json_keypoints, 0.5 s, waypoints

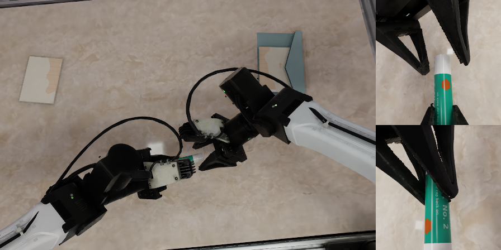R 252 -32 88, -33 73 -60, 93 13 -35, 52. L 240 30 89, 28 -71 -65, -96 -13 -26, 18. Camera 156 -6 752, 25 0 -97, -9 -100 -2
{"right": {"points": [291.9, -119.0, 160.4, 219.0, -36.4, 100.8, 285.8, -27.1, 75.5]}, "left": {"points": [207.3, 115.4, 166.5, 222.4, 27.7, 83.8, 258.4, 32.7, 93.7]}}

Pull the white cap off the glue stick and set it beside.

{"right": {"points": [291.9, -119.1, 160.4, 232.6, -34.5, 95.7, 272.2, -29.0, 80.7]}, "left": {"points": [207.3, 115.4, 166.5, 229.2, 28.7, 85.6, 251.4, 31.8, 91.7]}}
